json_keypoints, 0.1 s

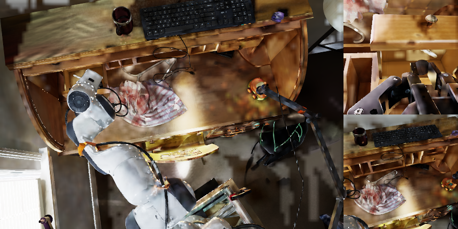R 810 63 288, 51 -7 -86, 28 95 9, 22. Camera 291 -42 1385, 19 -12 -98, -54 -84 0
{"arm": {"points": [749.0, 71.3, 391.1, 804.3, 43.1, 286.2, 816.2, 83.3, 290.2]}}

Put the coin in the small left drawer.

{"arm": {"points": [791.8, 79.2, 368.9, 852.8, 58.7, 267.1, 858.8, 78.3, 268.8]}}
